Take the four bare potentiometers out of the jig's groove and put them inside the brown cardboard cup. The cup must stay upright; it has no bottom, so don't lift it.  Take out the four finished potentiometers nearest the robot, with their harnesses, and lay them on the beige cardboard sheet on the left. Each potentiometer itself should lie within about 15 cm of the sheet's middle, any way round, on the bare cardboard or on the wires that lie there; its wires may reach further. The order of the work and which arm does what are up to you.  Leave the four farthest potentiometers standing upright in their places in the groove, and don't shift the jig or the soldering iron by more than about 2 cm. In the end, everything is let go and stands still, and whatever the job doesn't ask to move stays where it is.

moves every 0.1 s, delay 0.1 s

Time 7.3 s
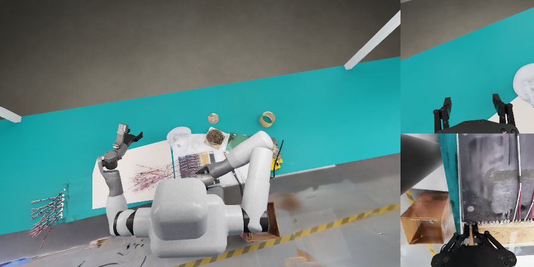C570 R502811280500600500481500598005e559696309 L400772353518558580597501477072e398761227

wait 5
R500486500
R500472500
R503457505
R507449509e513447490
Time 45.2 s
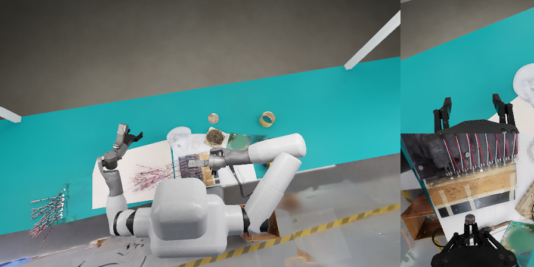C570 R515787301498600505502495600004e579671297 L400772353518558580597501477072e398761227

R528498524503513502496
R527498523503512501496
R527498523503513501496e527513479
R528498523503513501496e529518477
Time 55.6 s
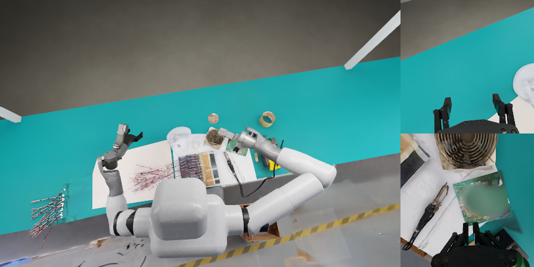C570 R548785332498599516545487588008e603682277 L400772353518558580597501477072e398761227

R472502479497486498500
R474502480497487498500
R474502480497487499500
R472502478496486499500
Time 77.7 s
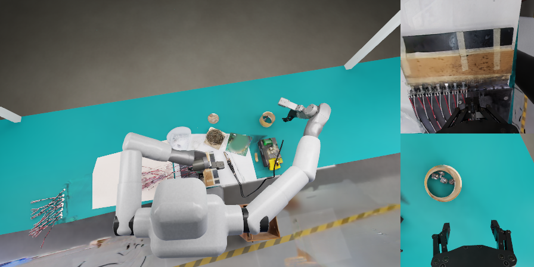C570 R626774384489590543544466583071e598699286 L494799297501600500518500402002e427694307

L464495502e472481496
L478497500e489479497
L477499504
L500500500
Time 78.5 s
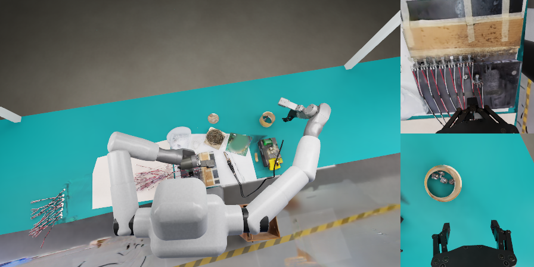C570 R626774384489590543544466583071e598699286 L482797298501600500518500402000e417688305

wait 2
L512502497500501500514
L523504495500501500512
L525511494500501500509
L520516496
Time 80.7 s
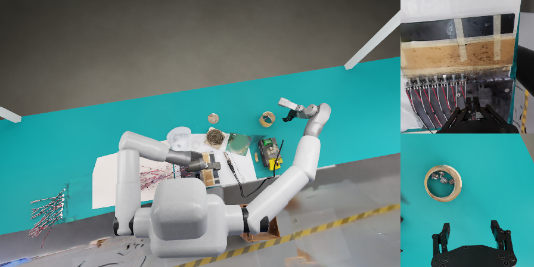C570 R626774384489590543544466583071e598699286 L491800296500600500518500402005e426691306

hold
hold
L488494502
L476488503
L468490503
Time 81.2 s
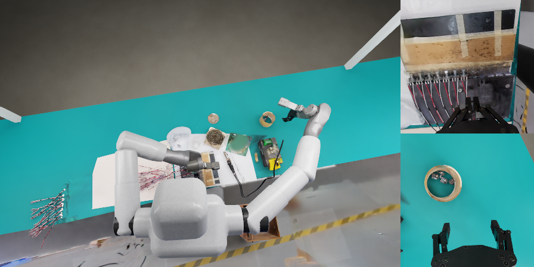C570 R626774384489590543544466583071e598699286 L488798296500600500518500402005e423689306

L465495503500500501496
L463497503499500502496e477481493
L477498502e492479495
L475499504
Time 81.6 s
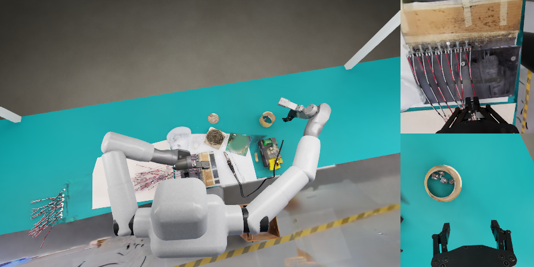C570 R626774384489590543544466583071e598699286 L475796297499600499517500402005e412684303

L468500503500500502496
L463500502
L477500502
L476500501500499501496
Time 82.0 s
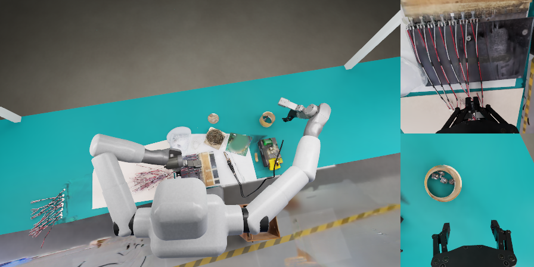C570 R626774384489590543544466583071e598699286 L463796298497600500517500401005e404680299

L469500503500500502496e479491488
L462500503e474492485
L475499502
L476500500499499501496
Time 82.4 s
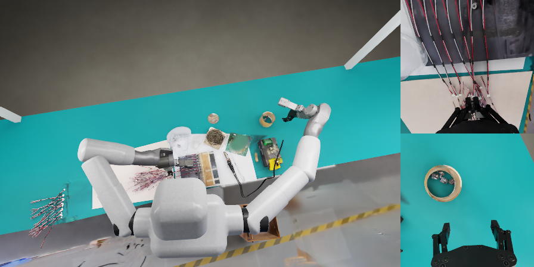C570 R626774384489590543544466583071e598699286 L451796299495600500517501401005e395678294

L469500502
L463500503500499502496
L477500502e479505486
L477500502e477508484
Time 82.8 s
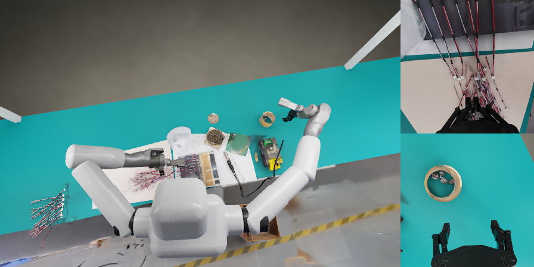C570 R626774384489590543544466583071e598699286 L439796300493600500517501401004e387676288

L471500501499499500496
L464500501499499502496
L477500502e480506482
L476500502e476511478
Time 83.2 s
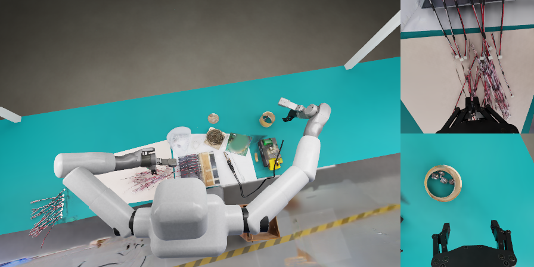C570 R626774384489590543544466583071e598699286 L427796300491600500516501401004e379676280

L471501501
L465501502
L477500502
L478503501
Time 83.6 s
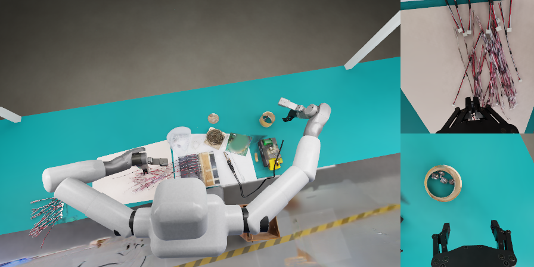C570 R626774384489590543544466583071e598699286 L415796301491600499516501401004e369680269

L470505503e479520467
L465506502
L479504500
L481510501
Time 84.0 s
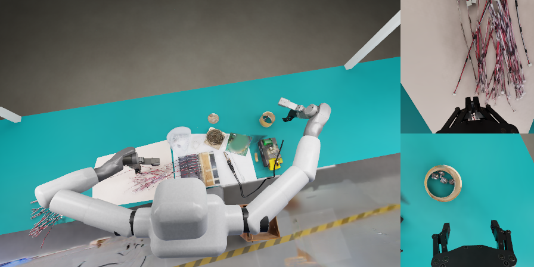C570 R626774384489590543544466583071e598699286 L404797301491600499516501401005e363687257

L479516502e494515486
L478517500e494516487
L484514499
L490509499
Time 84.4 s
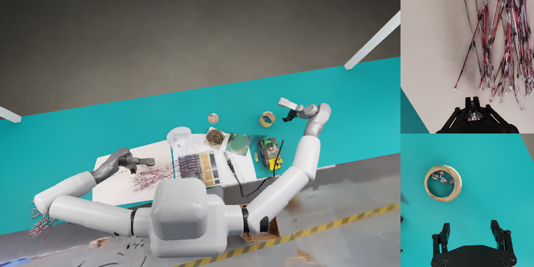C570 R626774384489590543544466583071e598699286 L396803302491600499517501401005e361691252

L496509500
L498511500e499511500
L499511499e499513499
L500510497
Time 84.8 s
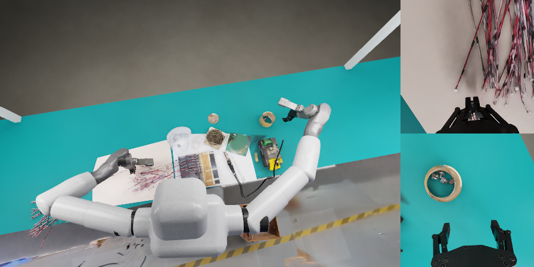C570 R626774384489590543544466583071e598699286 L394806302491600500517501401005e361694252

L499509499
L500508500
L500507500e500509499
L500507500e499510498
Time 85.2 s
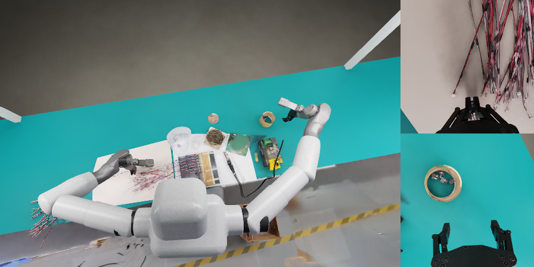C570 R626774384489590543544466583071e598699286 L394810302491600499517501401005e361696252

L500505498499499499514
L500502498499500500511
L500501500500500500507
hold
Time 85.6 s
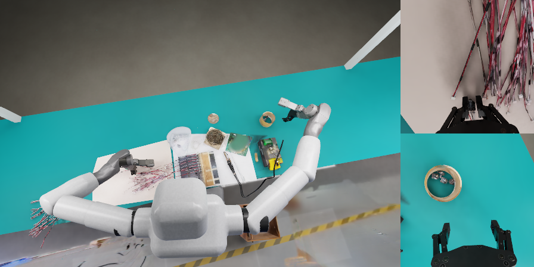C570 R626774384489590543544466583071e598699286 L394811302492600499517500401014e361698252

hold
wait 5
L501486500
L502472500
L517467502501499499494
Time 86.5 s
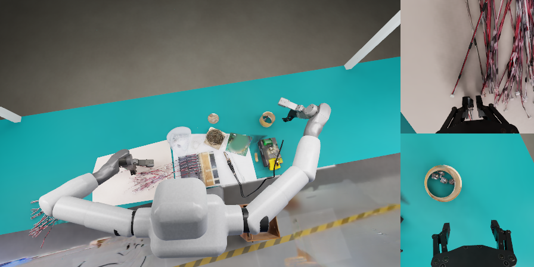C570 R626774384489590543544466583071e598699286 L394808301492600498517500401014e361697251

L531469502501500499494
L538480500
L538491500
L536496498500501499500
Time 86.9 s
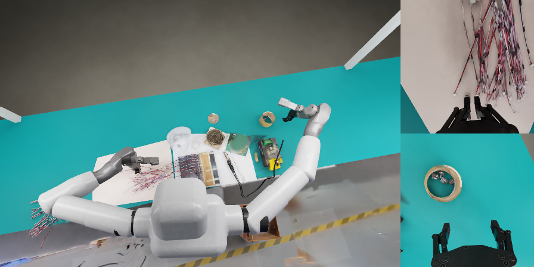C570 R626774384489590543544466583071e598699286 L406798302492600499518500402008e361696253

L523498498e504507512
L523499498e506509513
L532500496500500499500
L538500497
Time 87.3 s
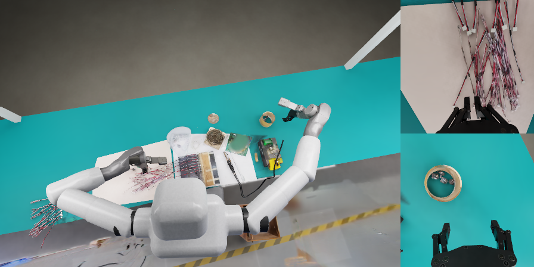C570 R626774384489590543544466583071e598699286 L417797302493600499518500402008e364698261

L524500498
L524500498500501499500
L531500498
L532499502501501500500
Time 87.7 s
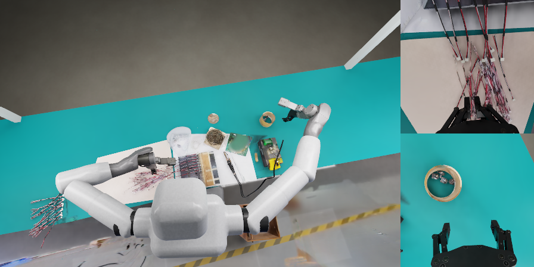C570 R626774384489590543544466583071e598699286 L430797301496600498518499402008e369699271

L519499503
L521500501
L530500499e525494526
L535499500501501499500
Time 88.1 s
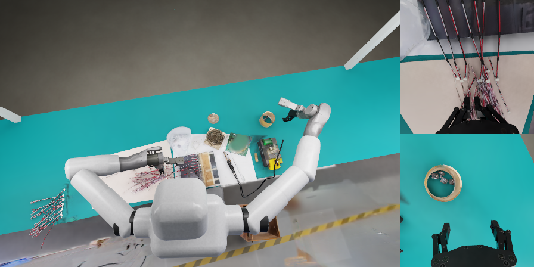C570 R626774384489590543544466583071e598699286 L441797301496600498518499402008e377695283

L522499501
L522500499e520497516
L530501498e528497521
L535500501501502500500
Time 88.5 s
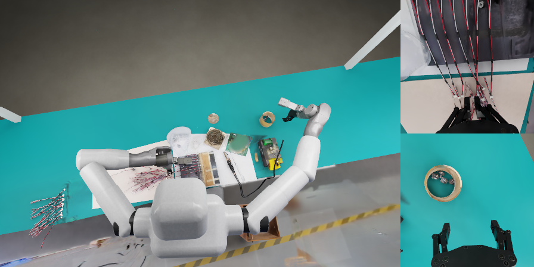C570 R626774384489590543544466583071e598699286 L453797301497600499518499402008e386695291

L523500501
L523500499501500499500
L531500498e533488516
L538500498500501498500e542484518
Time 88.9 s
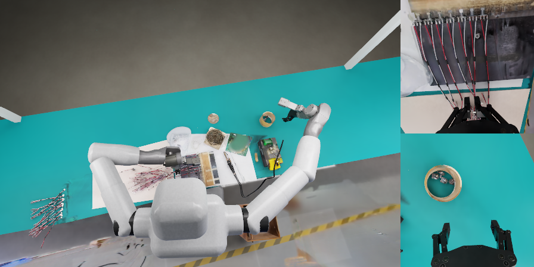C570 R626774384489590543544466583071e598699286 L465797300498600499518499402008e396696298

L520500504
L520501502
L529502499e537489509
L537502498e544487509
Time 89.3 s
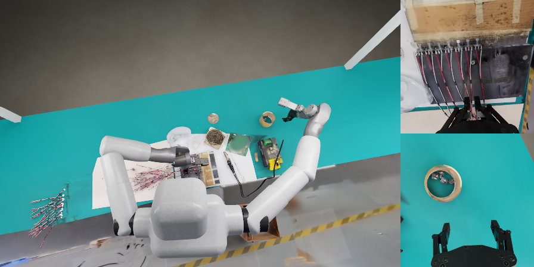C570 R626774384489590543544466583071e598699286 L477797300500600499518499402008e409692303

L521501502
L521504502
L525507500501500499500e529499502
L527507498e529499501
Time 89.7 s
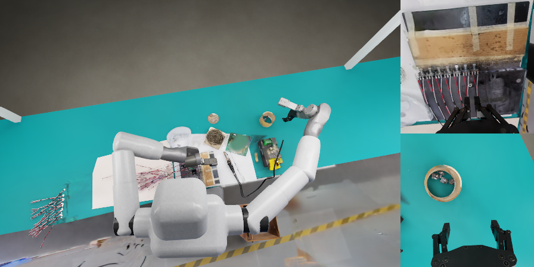C570 R626774384489590543544466583071e598699286 L488799301500600500518500402008e422690306

L519506500
L513504501
L509506500
L507508500
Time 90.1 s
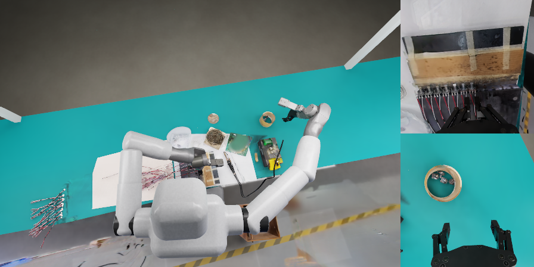C570 R626774384489590543544466583071e598699286 L496801301501600500517500402008e431691307

L506508499
L504507499
L503506500
L503506500
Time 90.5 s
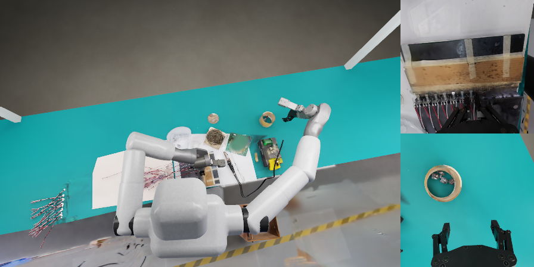C570 R626774384489590543544466583071e598699286 L498804300501600500517500402008e433693307

L504507500
L503506500
L501503500
hold
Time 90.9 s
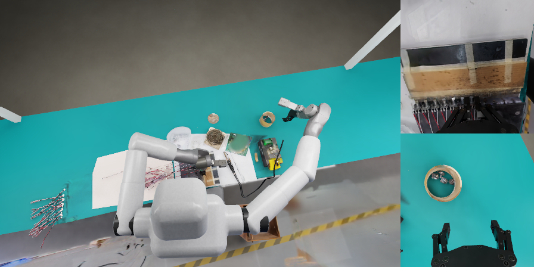C570 R626774384489590543544466583071e598699286 L500806301501600501517500402008e435695307

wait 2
L499507500
L500513500
L498513499
L497509499
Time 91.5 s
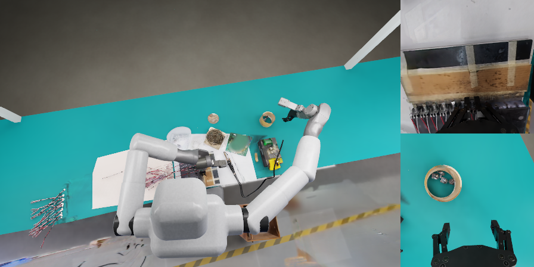C570 R626774384489590543544466583071e598699286 L500809301501600501517501401008e436697307

L498505500500500501491
L499502500500500500491e497506500
Le496505500
hold
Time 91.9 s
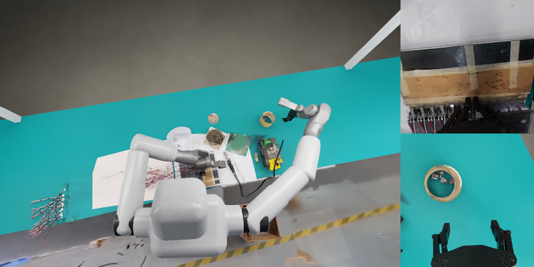C570 R626774384489590543544466583071e598699286 L499811301501600501517501401005e435699307

hold
L499492500
L499484500
L500479501
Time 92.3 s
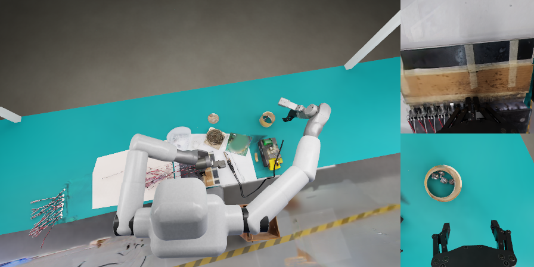C570 R626774384489590543544466583071e598699286 L499809300501600500517500401005e435698307

L500479501
L500487502
L501495502
hold
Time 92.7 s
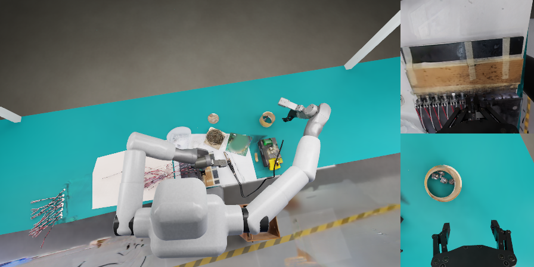C570 R626774384489590543544466583071e598699286 L499803300501600500517500401005e433694307

hold
L491491503
L482483505
L473486508
L468491508
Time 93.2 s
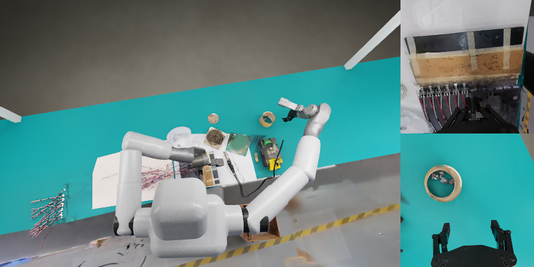C570 R626774384489590543544466583071e598699286 L494799301501600501517500401005e428691306

L466495507e474483496
L466497507e477480495
L464498510
L463498509
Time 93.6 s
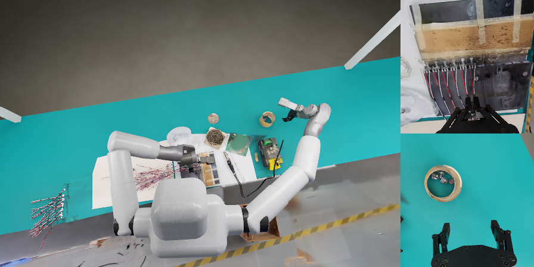C570 R626774384489590543544466583071e598699286 L480797304501600501516500401005e417685304

L464499507
L465499507e475488490
L465500507e476488489
L464499509
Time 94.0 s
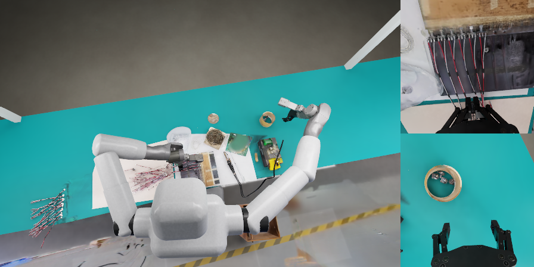C570 R626774384489590543544466583071e598699286 L466797307501600501516500401005e405681300

L464500508
L465499507
L465499507e469502483
L465499508e467506481
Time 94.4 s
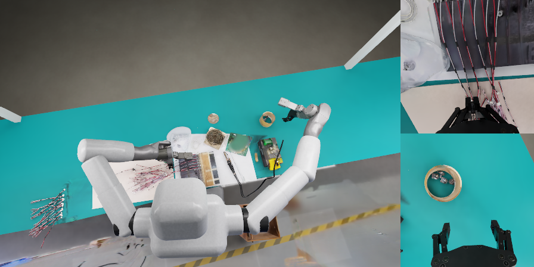C570 R626774384489590543544466583071e598699286 L451797310501600501516501401005e395678294

L466500506
L465501506
L464500508e473506479
L464500508e471511477
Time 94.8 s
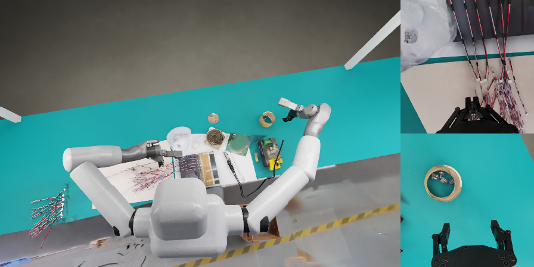C570 R626774384489590543544466583071e598699286 L437797312500600501516501401005e384678286

L467503506
L466505507
L465505508e480511480
L468510507e481519482
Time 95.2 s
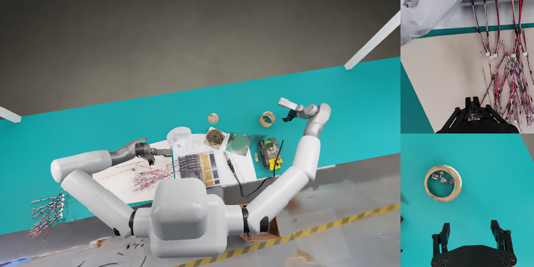C570 R626774384489590543544466583071e598699286 L422799315500600501516501401005e375680278

L476515504
L481515503
L483512503e492516492
L489508501e491517491
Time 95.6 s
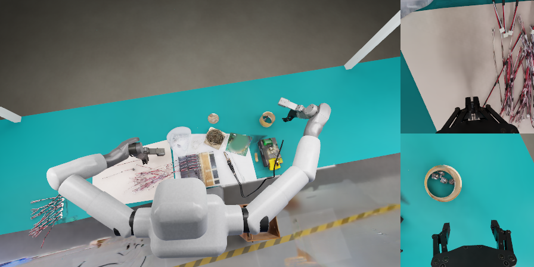C570 R626774384489590543544466583071e598699286 L412804317500600501516501401005e371685273

L496509500
L499510500
L499509501
L500508501e496517496
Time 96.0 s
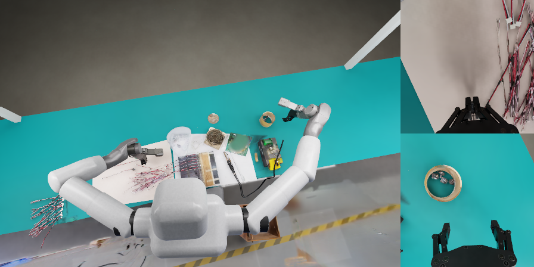C570 R626774384489590543544466583071e598699286 L410807317501600500517500401005e369690271

L499507501e495519494
L500508498
L499507499
L499506500
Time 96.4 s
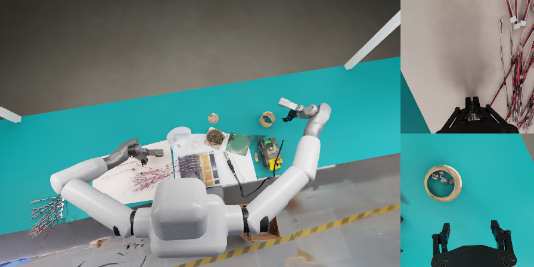C570 R626774384489590543544466583071e598699286 L410810317501600500517500401005e368695270

L500503501500500500514
L501501501500500500511e499506498
L501500501500500500507e498506497
hold
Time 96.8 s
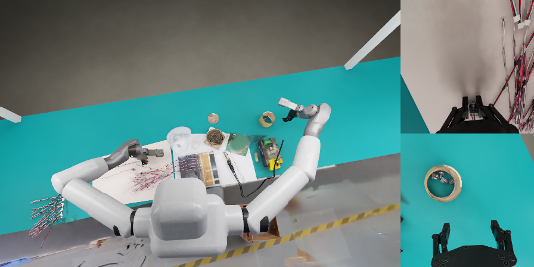C570 R626774384489590543544466583071e598699286 L410811317500600501517500401014e368696270

hold
hold
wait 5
L500486500
L500473500
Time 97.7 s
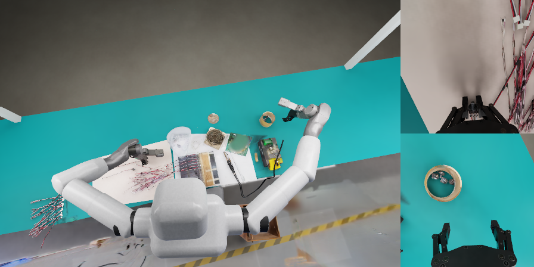C570 R626774384489590543544466583071e598699286 L410810317500600500517500401014e368696269

L513468500501500500494
L525469497501500500494
L535479496
L537490496
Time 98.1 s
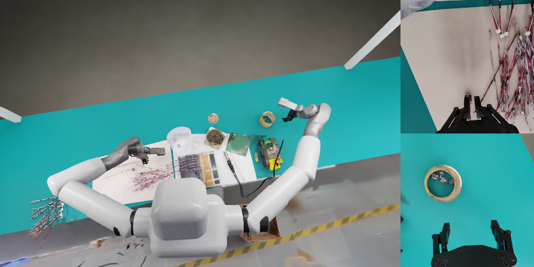C570 R626774384489590543544466583071e598699286 L416799316500600500518500402008e367693269

L537496494e511510518
L524498495
L525500495
L531500494
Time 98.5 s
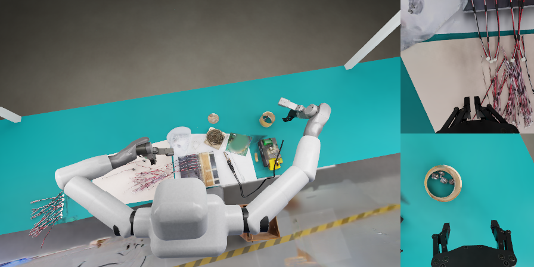C570 R626774384489590543544466583071e598699286 L428797315500600501518501402008e371695274

L538500493
L524500495
L525500495
L531500494e521500522
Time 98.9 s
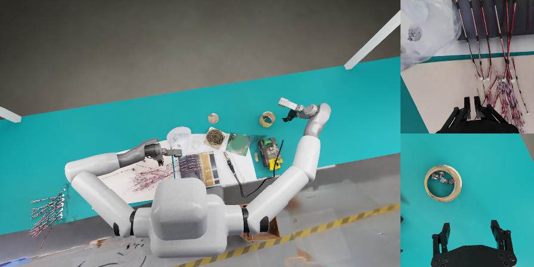C570 R626774384489590543544466583071e598699286 L439797313500600501518501402008e376699281

L539500493e529490528
L521500499
L521500499
L529500496
